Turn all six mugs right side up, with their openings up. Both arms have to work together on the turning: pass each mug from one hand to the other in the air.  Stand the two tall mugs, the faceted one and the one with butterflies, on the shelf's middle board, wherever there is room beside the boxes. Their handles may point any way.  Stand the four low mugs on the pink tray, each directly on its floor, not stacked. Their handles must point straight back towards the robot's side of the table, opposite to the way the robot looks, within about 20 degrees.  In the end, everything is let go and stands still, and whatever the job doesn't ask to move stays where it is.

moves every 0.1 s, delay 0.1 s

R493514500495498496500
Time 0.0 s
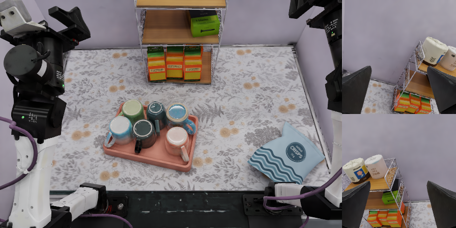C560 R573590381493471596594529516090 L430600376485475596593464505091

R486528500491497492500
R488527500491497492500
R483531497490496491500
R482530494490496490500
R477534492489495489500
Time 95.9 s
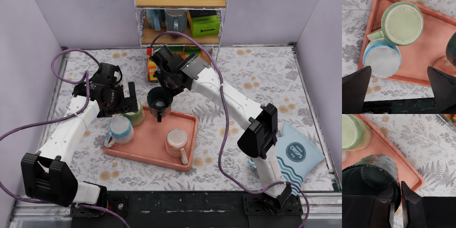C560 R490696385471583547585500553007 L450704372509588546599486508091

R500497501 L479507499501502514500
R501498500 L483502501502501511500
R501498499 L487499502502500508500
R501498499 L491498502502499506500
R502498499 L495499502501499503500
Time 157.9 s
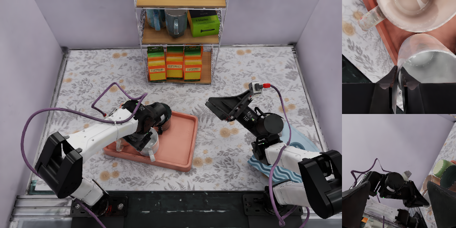C560 R524676366427471562500591542090 L462722345468593519558504581005

L496489522504524497496
L495491522505522496496
L495494520505520497496
L497497515504514498496
L501501512503508497496
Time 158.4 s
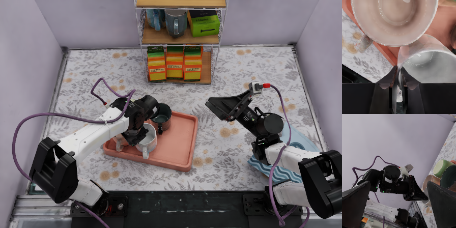C560 R524676366427471562500591542090 L458720350475593526576503565005

L505503509503504497496
L506504508503502496496
L505504507503500497496
L504505507503500497496
L504506506503499497496
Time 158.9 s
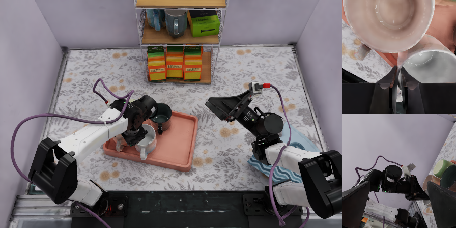C560 R524676366427471562500591542090 L458722350476593527580504560005

L503505506503499497496
L503503506502499497496
L503502505502499498496
L503502505502498498496
L503502506502498498496
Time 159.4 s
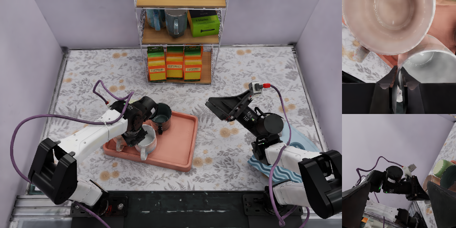C560 R524676366427471562500591542090 L458723350476593527581503559005

L503502506502498498496
L503502505502498498496
L503502505502498498496
L503502504
L503502503
L502502502
L502502502
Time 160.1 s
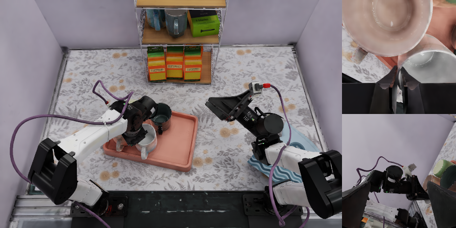C560 R524676366427471562500591542090 L458723351477593528580502560005

L502502502
L502502502
L502502502
L502502501
L502502501
L502502501
L502502501
L502501501
L501501501500500499540
L501500500500500500540
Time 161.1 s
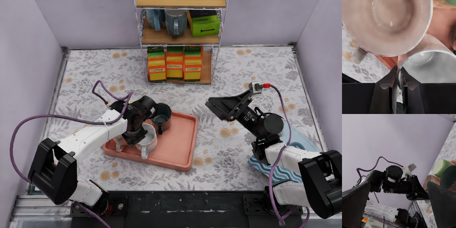C560 R524676366427471562500591542090 L458723351477593529579501561008

L499498498499501501540
L496496493497501503540
L492485489494502504540
L490475486493502505531
L491454490493505505509
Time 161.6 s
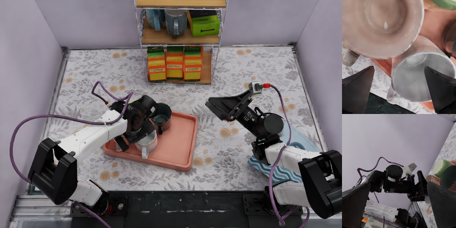C560 R524676366427471562500591542090 L460723353480593531579497562084

L493437496495508504500
L492439506494516503500
L489451512492524504500
L485472517489529506500
L487483522489533506500
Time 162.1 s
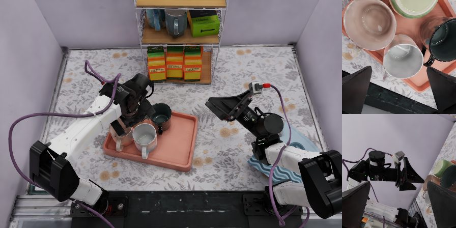C560 R524676366427471562500591542090 L461704361486593535583493555089

L491489516491529505500
L492488518492530504500
L493487521494530502500
L492485529494532501500
L491486531493532502500
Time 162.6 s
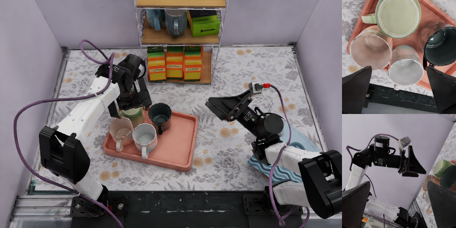C560 R524676366427471562500591542090 L458702373493595530595498530089

L493489530494530502500
L495491525495527501500
L495493516495523501500
L496492505496518501500
L497497500496514502500
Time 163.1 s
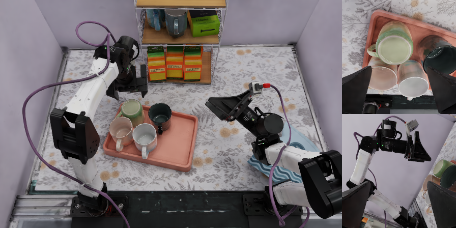C560 R524676366427471562500591542090 L455702388500596530600498506089

L498501496496511502500
L498503497496509502500
L497505499497508501500
L497504499498507501500
L497504499498507501500
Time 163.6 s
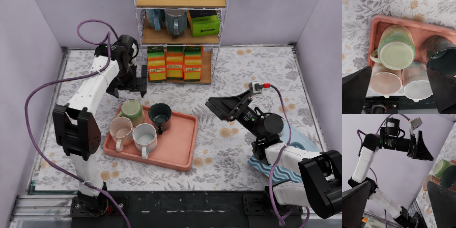C560 R524676366427471562500591542090 L455704390502596528600499498089

L498506498497507501500
L499507498497506501500
L498507496496506501500
L498505494496505502500
L499501494496505501500
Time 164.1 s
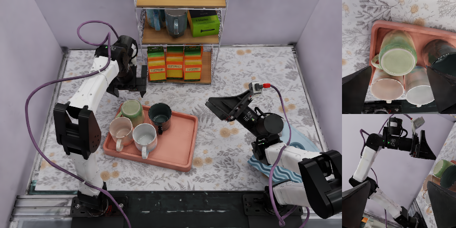C560 R524676366427471562500591542090 L454706392503596529600498496089

L499500493497505501500
L499499492496505501500
L499499492497504501500
L499499492497503501500
L499499493497502501500
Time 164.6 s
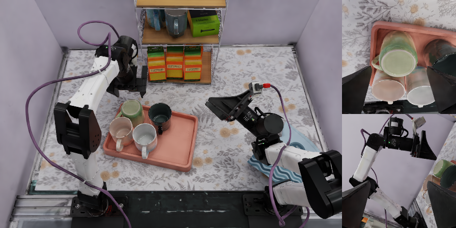C560 R524676366427471562500591542090 L454707392503596528600499494089

L499498493497502501500
L499498495
L500498498
L501497501
L501497503
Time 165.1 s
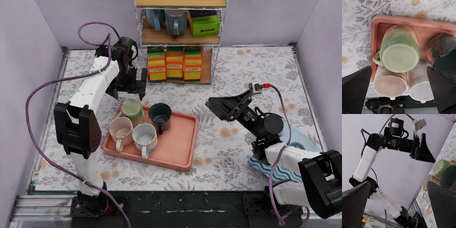C560 R524676366427471562500591542090 L454707390503597525600500491089

L501497504
L501498503
L501499502
hold
hold
